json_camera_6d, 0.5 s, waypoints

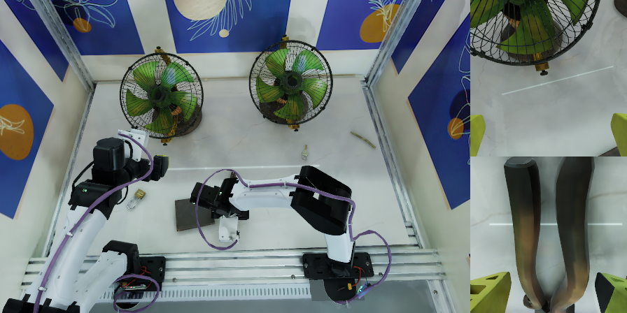R -14 172 989, 3 23 97, -100 1 3, 61. L -252 -4 874, 20 -37 91, 97 20 -13, 92. Camera 962, -2 -51 -86
{"right": {"position": [-0.014, 0.172, 0.989], "rotation": [-0.002, 0.972, -0.235, -0.999, 0.006, 0.034], "gripper": 0.061}, "left": {"position": [-0.252, -0.004, 0.874], "rotation": [0.135, -0.906, -0.401, 0.971, 0.201, -0.129], "gripper": 0.092}}

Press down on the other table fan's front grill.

{"right": {"position": [-0.005, 0.168, 0.970], "rotation": [0.000, 0.965, -0.261, -0.998, 0.015, 0.056], "gripper": 0.065}, "left": {"position": [-0.252, -0.004, 0.874], "rotation": [0.135, -0.906, -0.401, 0.971, 0.202, -0.129], "gripper": 0.093}}
